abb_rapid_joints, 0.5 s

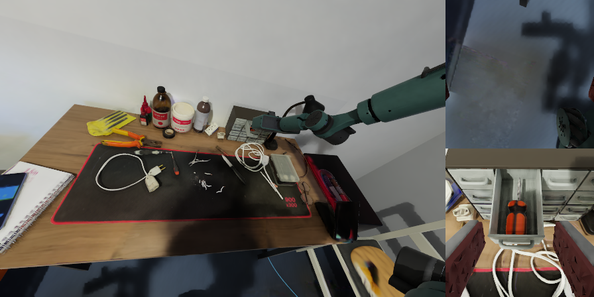R joints 78 74 83 105 16 -18 -19, 746 -465 194, 67 -21 -71, -30 -95 0, 41. L joints -82 -89 105 -102 18 46 -23, 393 407 -329, 29 0 -96, 2 -100 0, 86. Base. Head -28 52. Camera 389 -21 558, 54 -44 -72, -37 -89 27
T_ROB_R: MoveAbsJ [78.3,73.6,83.0,104.7,16.2,-18.2,-19.2], vmax, fine, tool0;
T_ROB_R: g_MoveTo 41.4;
T_ROB_L: MoveAbsJ [-82.0,-89.4,105.3,-102.4,18.2,45.5,-22.5], vmax, fine, tool0;
T_ROB_L: g_MoveTo 86.0;
Set_base [0.0,0.0,0.0];
Set_head [-27.9,52.0];

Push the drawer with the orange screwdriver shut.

T_ROB_R: MoveAbsJ [76.2,72.7,83.8,105.1,14.9,-21.1,-18.3], vmax, fine, tool0;
T_ROB_R: g_MoveTo 42.1;
